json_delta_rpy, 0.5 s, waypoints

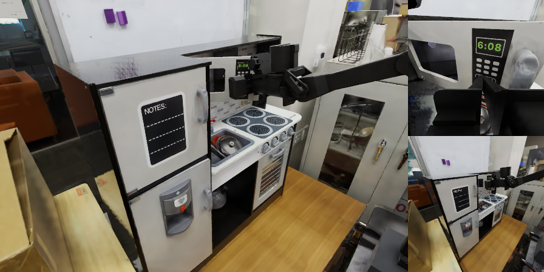R 543 -67 281, 95 -28 -17, -28 -96 -1, 0. Camera 108 513 490, 64 -59 -50, -69 -72 -3

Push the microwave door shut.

{"arm": {"position": {"x": 69.1, "y": -42.9, "z": 0.8}, "rotation": {"roll": -0.1, "pitch": 0.4, "yaw": 2.7}}}
